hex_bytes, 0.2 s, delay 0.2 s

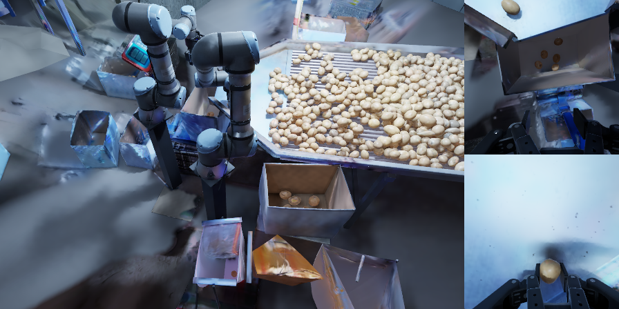R -14 1210 1265, 0 100 -1, 8 -1 -100, 32. L -233 1093 1518, 0 100 0, -40 0 -92, 67. Camera 1203, 0 80 59, 100 0 0

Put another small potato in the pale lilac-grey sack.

8B194A5CD800812853FFF8008008008008008003EB
